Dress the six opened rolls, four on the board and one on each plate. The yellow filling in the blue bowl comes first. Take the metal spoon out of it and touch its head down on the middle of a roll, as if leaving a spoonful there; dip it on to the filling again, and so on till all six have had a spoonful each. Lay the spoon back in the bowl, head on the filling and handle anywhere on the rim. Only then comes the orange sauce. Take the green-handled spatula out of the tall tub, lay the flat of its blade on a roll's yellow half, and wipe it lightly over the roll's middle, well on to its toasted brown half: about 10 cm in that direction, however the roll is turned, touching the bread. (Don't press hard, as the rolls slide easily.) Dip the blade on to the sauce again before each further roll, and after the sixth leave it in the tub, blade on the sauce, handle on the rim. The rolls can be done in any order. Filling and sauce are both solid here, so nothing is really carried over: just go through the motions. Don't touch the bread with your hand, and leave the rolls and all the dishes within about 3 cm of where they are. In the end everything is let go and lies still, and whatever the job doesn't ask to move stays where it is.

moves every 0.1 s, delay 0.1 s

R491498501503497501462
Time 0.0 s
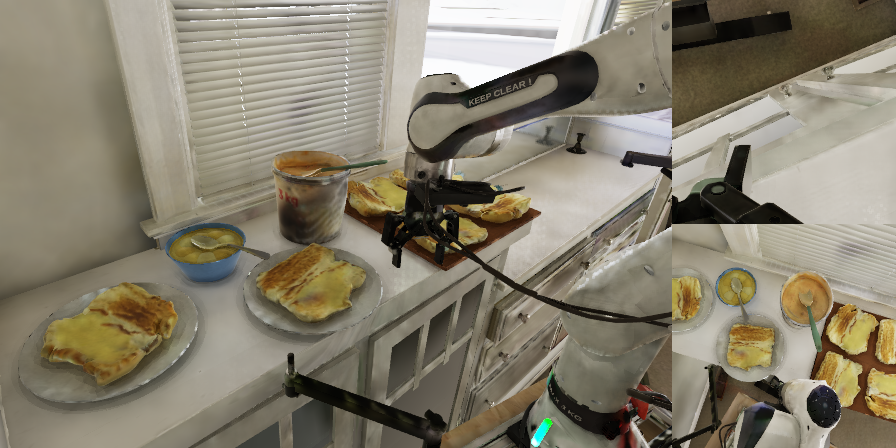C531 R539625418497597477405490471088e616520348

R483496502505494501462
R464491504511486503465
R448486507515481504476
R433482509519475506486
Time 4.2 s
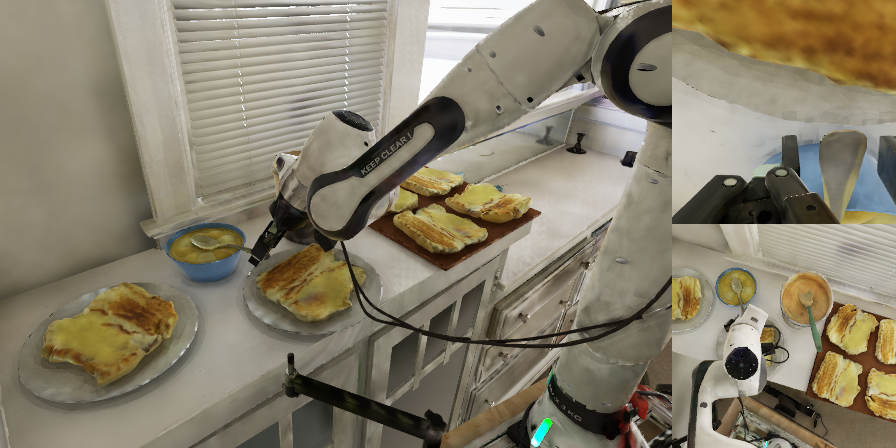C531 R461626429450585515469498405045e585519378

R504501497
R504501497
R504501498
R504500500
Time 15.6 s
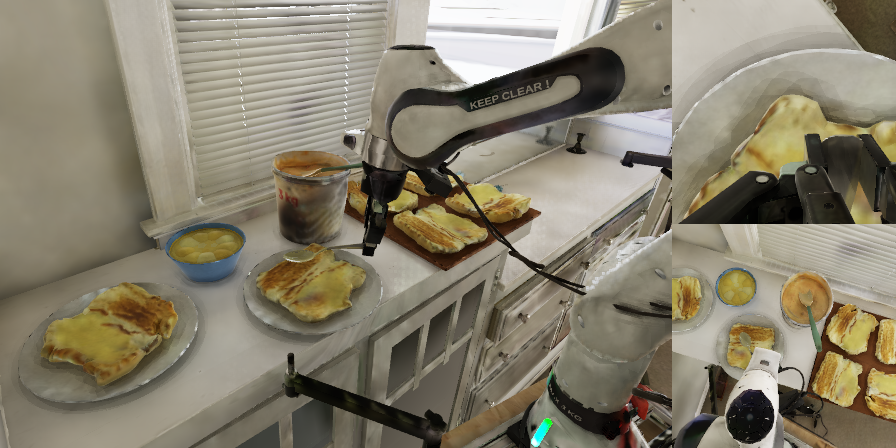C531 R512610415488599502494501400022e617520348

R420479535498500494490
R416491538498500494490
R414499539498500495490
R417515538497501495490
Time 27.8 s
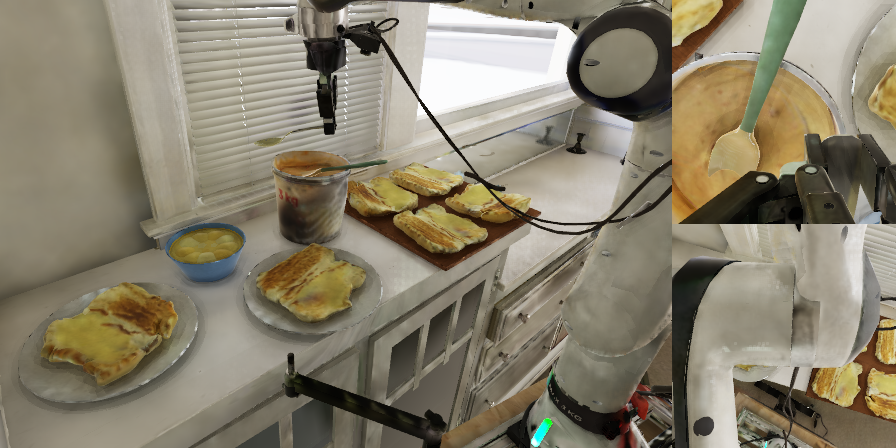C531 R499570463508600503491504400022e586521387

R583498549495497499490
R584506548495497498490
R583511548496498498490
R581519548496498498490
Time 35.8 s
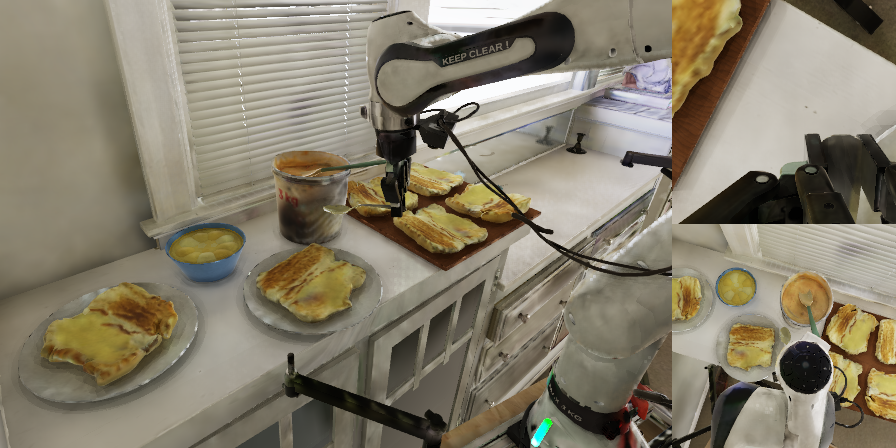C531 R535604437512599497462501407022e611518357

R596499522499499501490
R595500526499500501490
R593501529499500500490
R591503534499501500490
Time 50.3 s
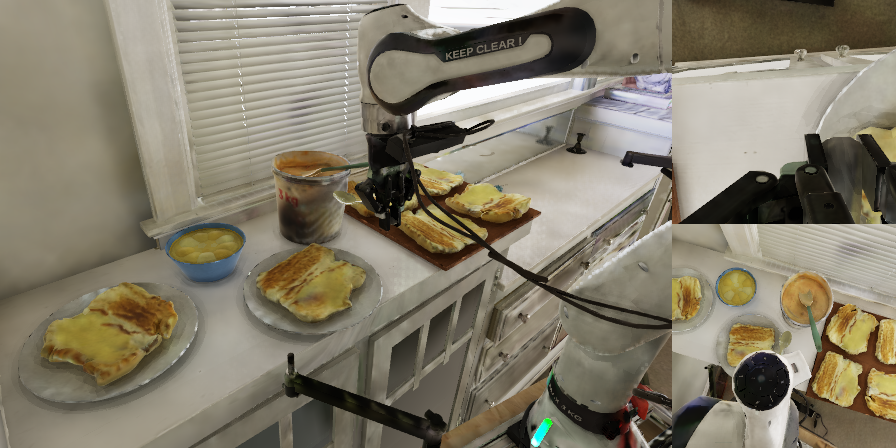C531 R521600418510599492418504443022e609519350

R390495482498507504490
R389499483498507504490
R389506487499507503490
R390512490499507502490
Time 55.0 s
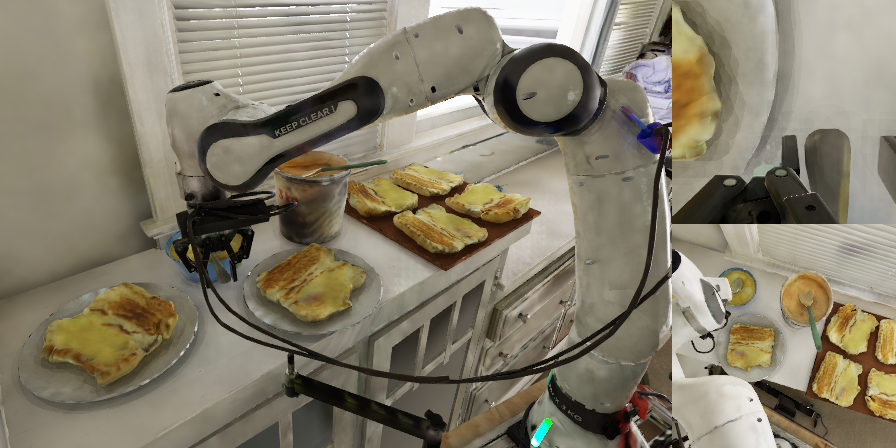C531 R447627409502600495410500456045e562534394

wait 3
R500491500500499500505
R500482499500499500505
R503463497501498501500
R505447495502496501500
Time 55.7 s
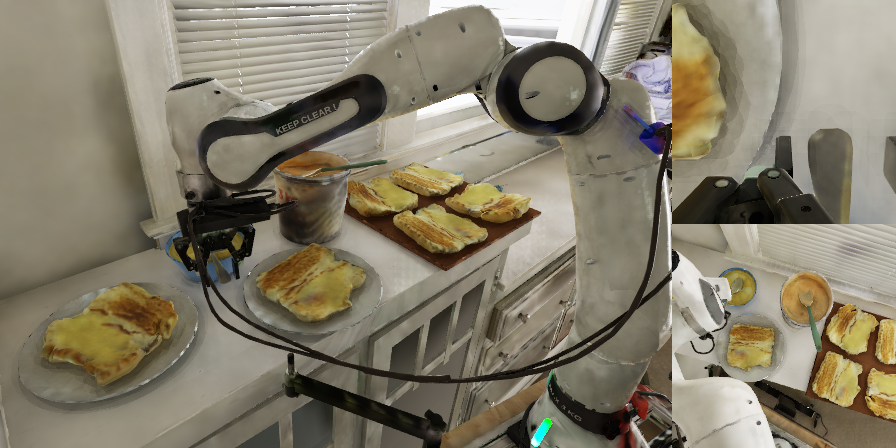C531 R447625409503600496410501456050e563533393

R520433501503492503500
R534426508505488504500
R553431523506485506500
R569440534507483506500
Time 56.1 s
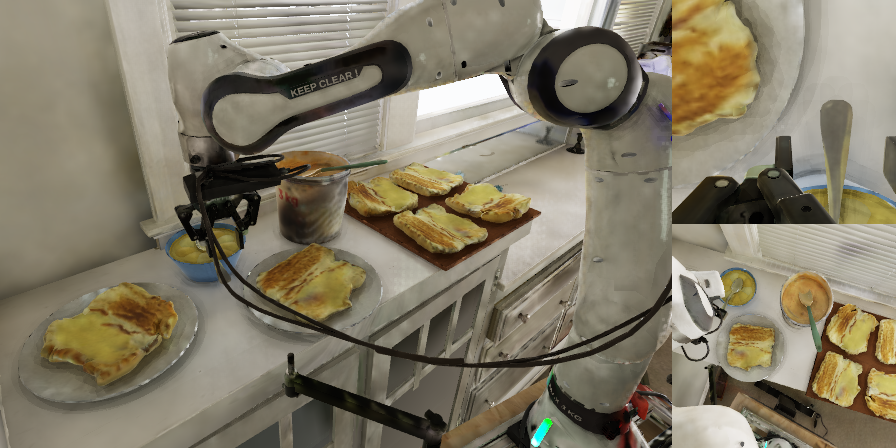C531 R452606410500600502414501450050e571527387

R580453544507482506500
R584462550508482508500
R582470555508482510500
R580474558508482511500
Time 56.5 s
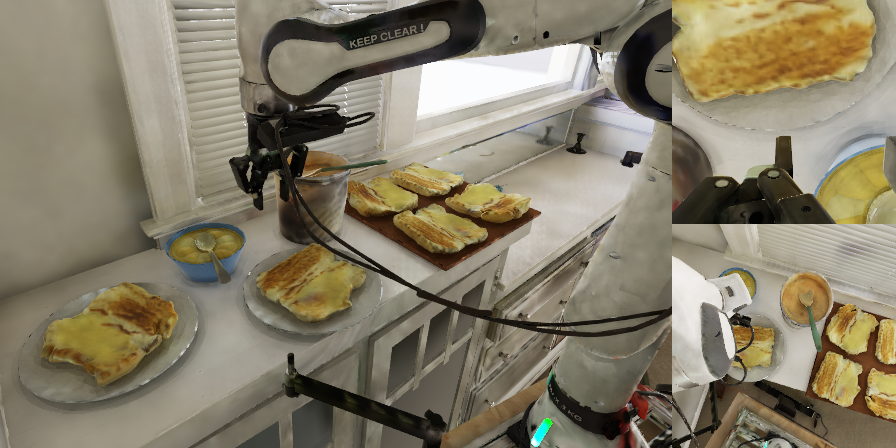C531 R474590424495599509423502436050e589519374

R577477560508482512500
R573478561508481512500
R566479560508481513500
R558479559507481513500
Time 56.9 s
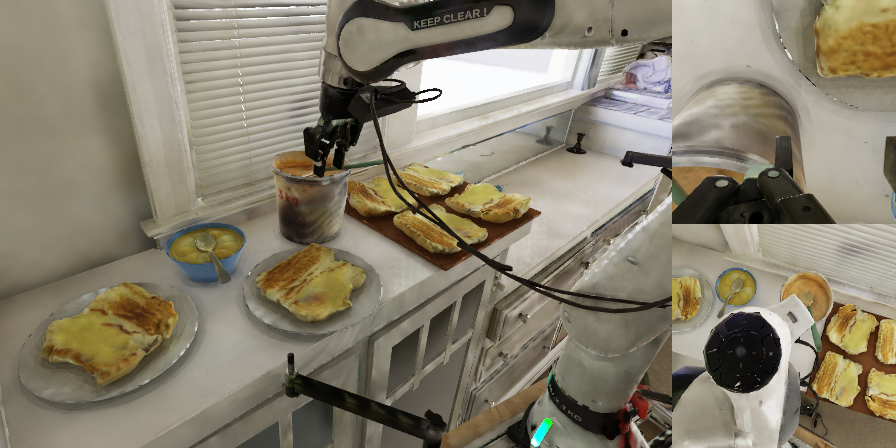C531 R498583443485598515435502424050e604517360

R545480554506482513500
R534480550506482513500
R514481541506484512500
R499481533505485511500
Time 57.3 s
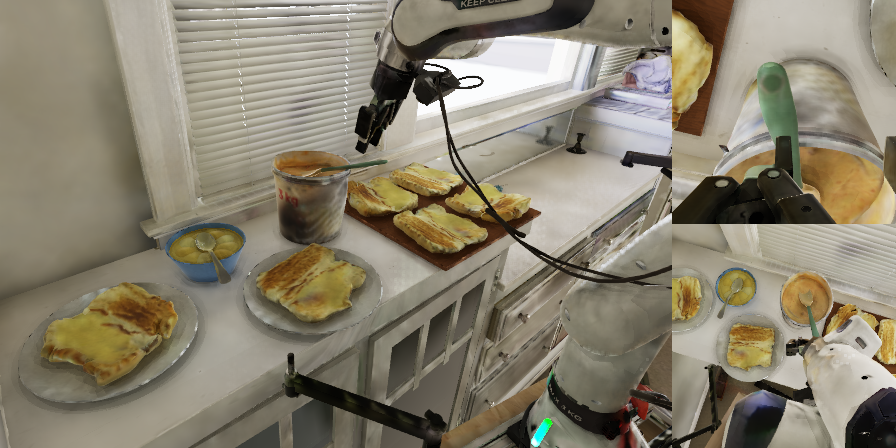C531 R516577459473595517447500415050e612518356

R490486520504489508500
R486489512502493506500
R484491508502495504500
R484492507501496504500
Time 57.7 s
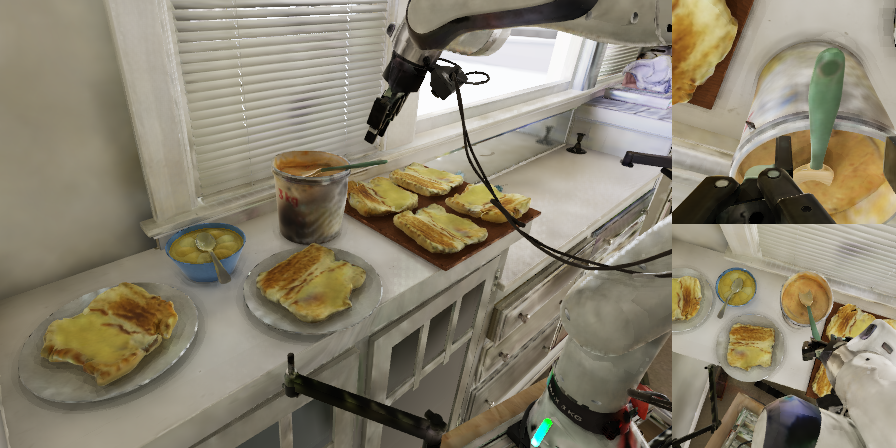C531 R518575464467593517454501411050e613518357

R484492507501497504500
R485492507501497504500
R487494507500498503500
R491497507
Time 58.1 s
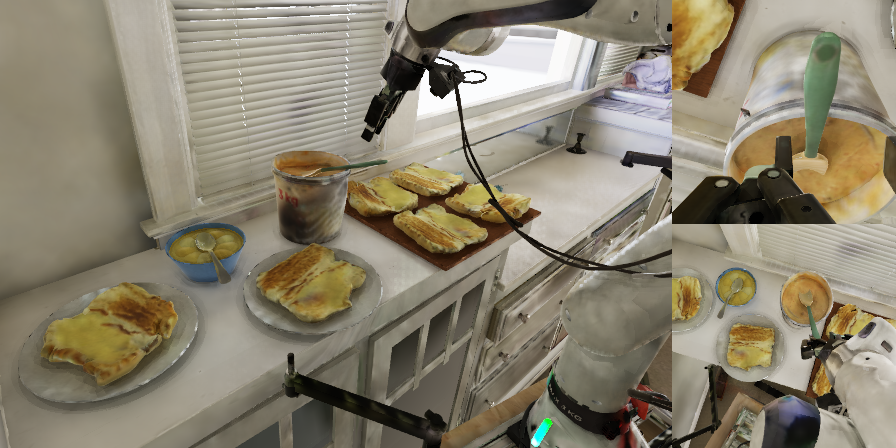C531 R516573464465592518456501410050e613518357

R494500506
R497501504
hold
hold
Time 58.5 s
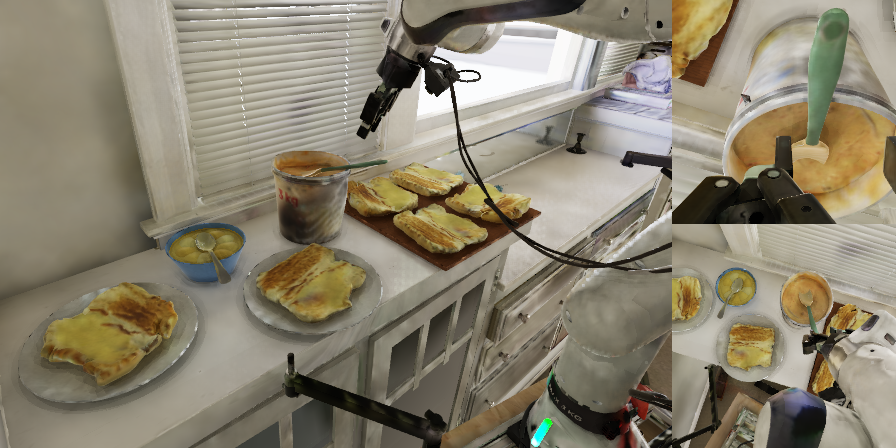C531 R514573466464592517457500410050e612517359

R501499498
R502499497
R502499498
R502499498
R502499498
R502499498
R502499498
R502500498
R502501498
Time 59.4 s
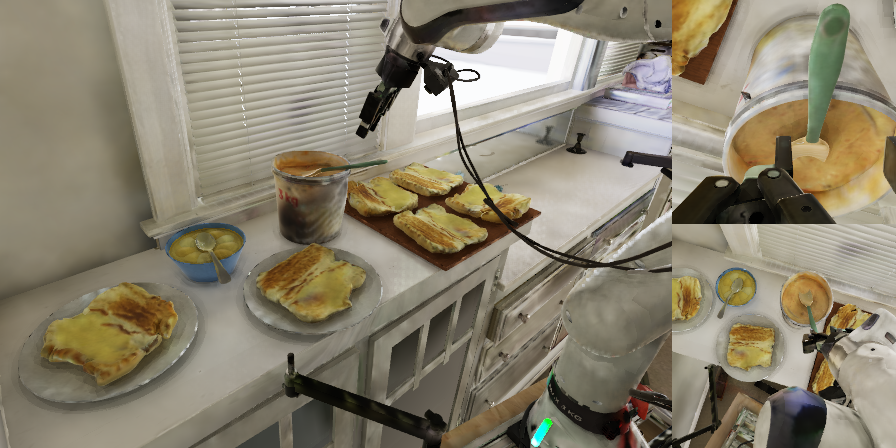C531 R514573466464592517457500410050e611517360

R502501498
R502502498
R502502498
R502512498500500500494
R503522498500500500494
R503537499
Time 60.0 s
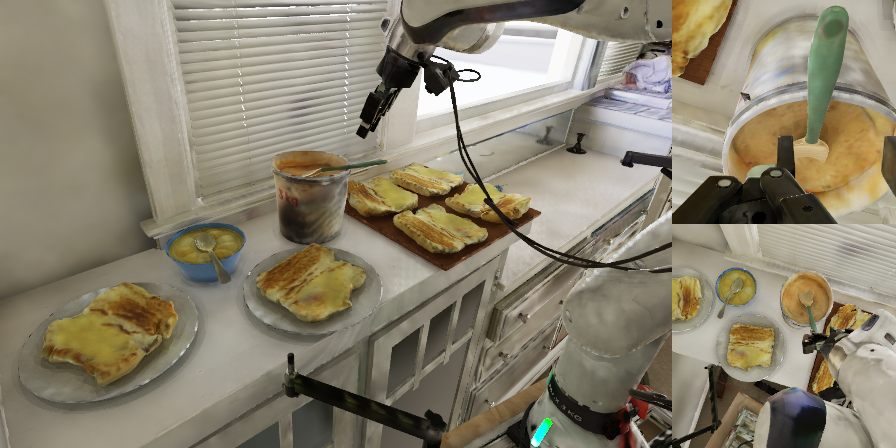C531 R514574466464592517457499410046e612517359

R501547501501499501500
R500548502
R499544502
R498532503
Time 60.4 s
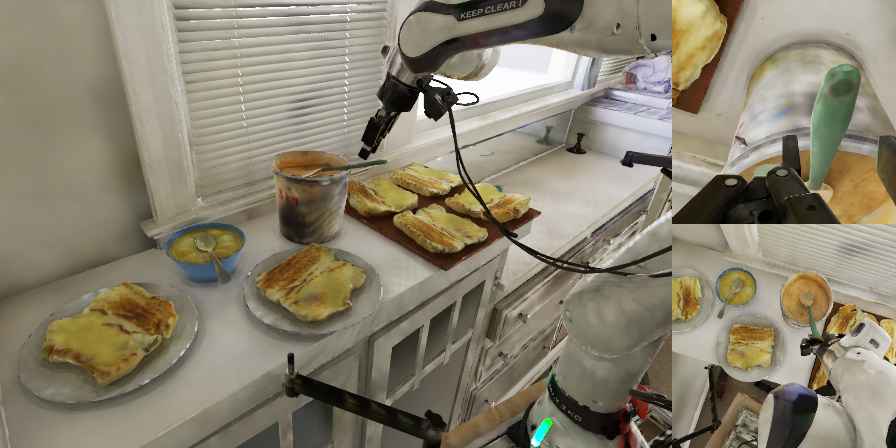C531 R516586465464592516457499410044e612517359

R497523503
R496513504
R495507504
R495503505
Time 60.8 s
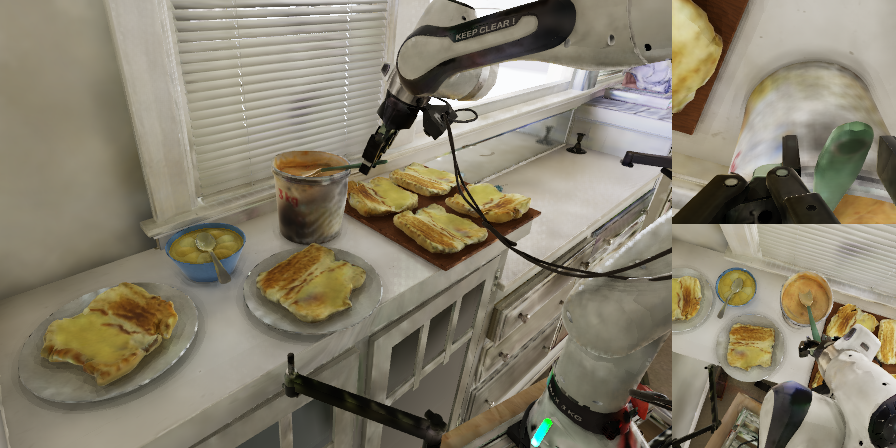C531 R516593465464592516457499410044e612517360

R495502505
R495502505
R495502505
R496502504
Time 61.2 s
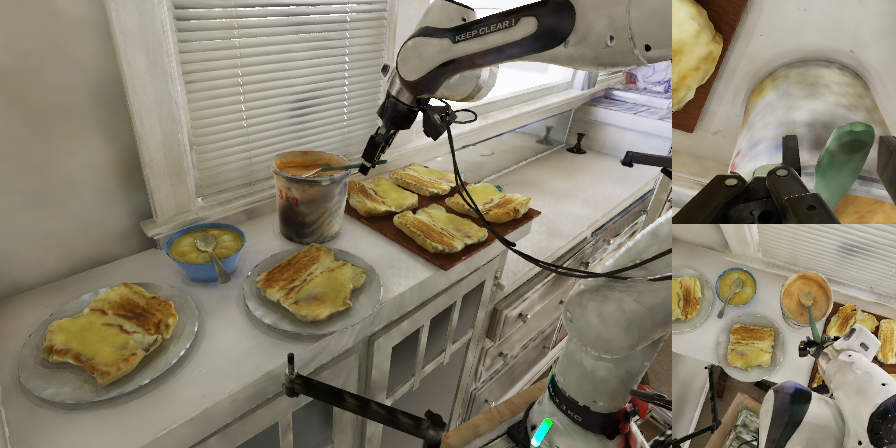C531 R516593465464592516457499410044e612517360

R497503503
R498502502
hold
hold
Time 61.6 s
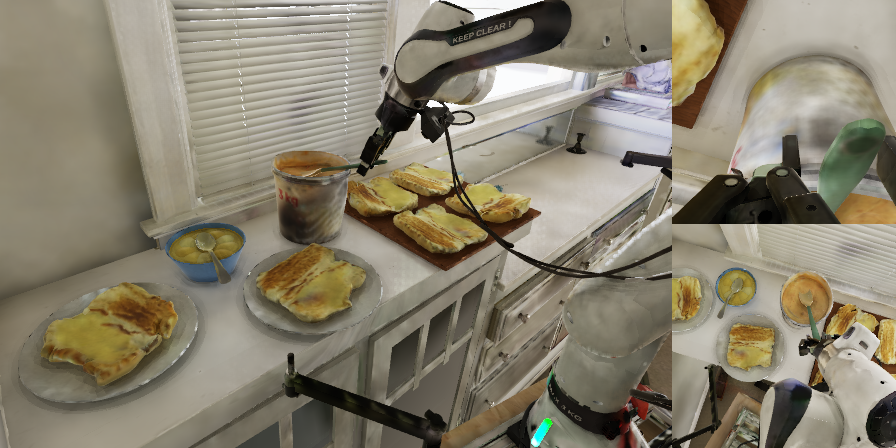C531 R515593466463591517458500409044e611517361

hold
hold
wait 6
R501498500500500500460
R501498500500500500460
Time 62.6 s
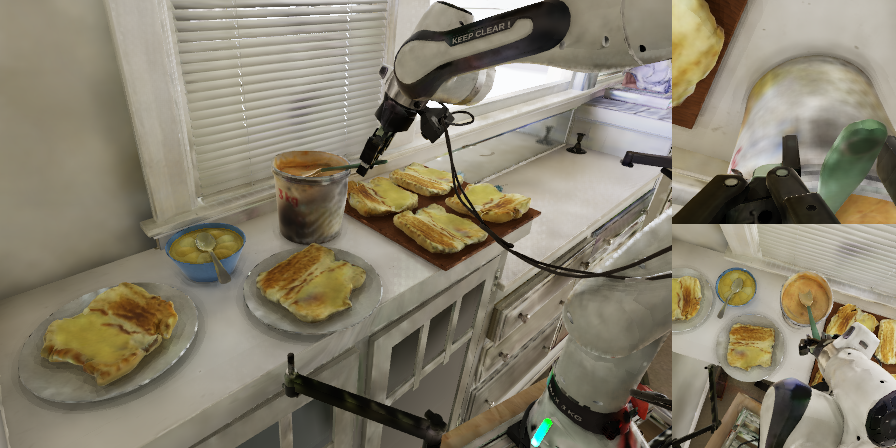C531 R515594466463591517458500409042e611517361

R501498500500500500460
R500498500500500500469
R500499500500500500478
R500499500500500500479
